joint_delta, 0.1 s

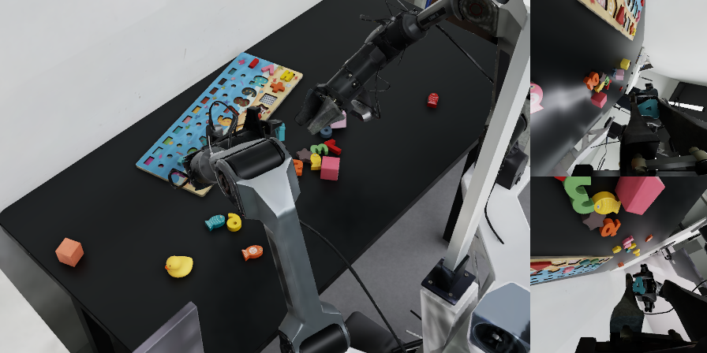R joints 4 100 -47 82 59 73, 316 -93 140, 19 87 -45, -82 40 42, 50. L joints -18 118 -67 -91 61 27, 349 -26 143, 3 -94 -34, 29 -32 90, 36. Camera -267 723 1117, 43 -50 -75, -77 -64 -1

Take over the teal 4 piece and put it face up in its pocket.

R531516468532494534501 L502500497497516498464
